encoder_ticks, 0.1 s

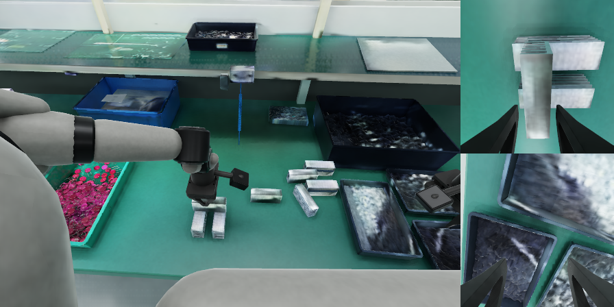R joints -11 118 -30 -125 -2 -8 -47, 338 -420 140, -1 0 -100, 97 25 -1, 55. L joints -63 46 -86 -112 5 52 -46, 407 131 94, 0 1 -100, -100 7 0, 35. Torso joints 608. Base. Camera 65 61 614, 70 1 -72, 1 -100 0
1927,3387,1702,621,2024,1952,1518,55,1330,2575,1068,772,2110,2635,1520,35,608,0,0,2048

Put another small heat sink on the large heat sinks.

1927,3387,1702,621,2024,1952,1518,56,1304,2560,1080,763,2122,2667,1501,36,608,0,0,2048
